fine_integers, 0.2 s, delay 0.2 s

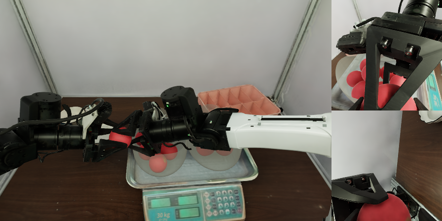R 223 120 250, 16 92 -35, 9 -36 -93, 67. L 215 127 257, 31 -90 -32, -95 -29 -12, 56. Camera -162 14 657, 77 -1 -64, -1 -100 0
22275,12004,25021,-19318,216,-2193,6655,21544,12720,25735,16671,-13507,13087,5634

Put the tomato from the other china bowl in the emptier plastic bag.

21681,12545,25508,-19389,337,-2005,5797,21557,12630,25942,16485,-13574,13212,5414
